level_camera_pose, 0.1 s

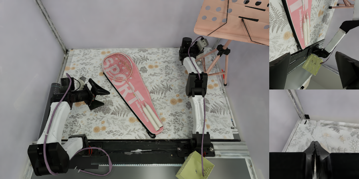R 462 881 830, 93 13 34, 30 22 -93, 0. L -182 768 405, 72 54 44, 44 -84 30, 86. Camera 955, -2 86 51, 100 3 0
R615720458593513534530522407000 L455692351572554544544416530086

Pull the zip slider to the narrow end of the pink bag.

R616717458594511532528527408000
